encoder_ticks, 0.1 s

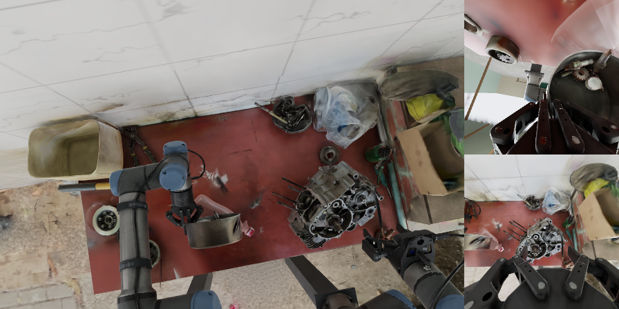R joints -73 -54 -113 -77 82 16, 372 -364 419, 47 1 -88, -1 -100 -1, 88. L joints -90 -127 -73 -133 96 -11, 432 200 166, -89 8 -44, 0 -98 -19, 8. Camera 564 18 1343, 9 -2 -100, -18 -98 0
1223,1436,767,1177,2985,2226,88,1027,599,1214,535,3135,1928,8

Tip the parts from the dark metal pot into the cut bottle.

1223,1436,767,1177,2985,2226,88,1027,582,1234,516,3134,1930,0
